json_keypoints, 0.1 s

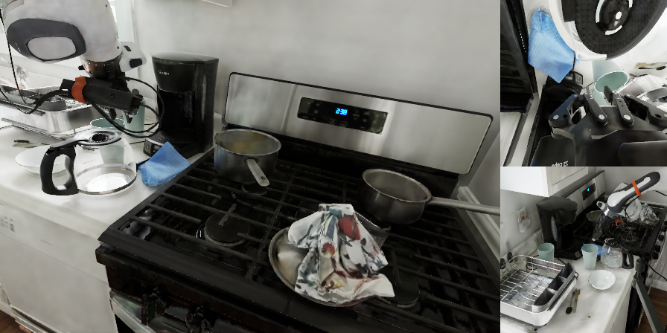R 606 96 155, 40 33 -86, -48 87 11, 40. Camera 134 -545 408, 80 38 -46, 47 -87 11
{"arm": {"points": [558.3, 56.5, 258.2, 620.4, 70.0, 152.1, 591.3, 122.4, 158.8]}}

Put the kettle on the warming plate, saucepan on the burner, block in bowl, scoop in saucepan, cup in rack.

{"arm": {"points": [565.2, 62.5, 227.8, 626.6, 75.6, 121.3, 597.8, 127.5, 127.8]}}
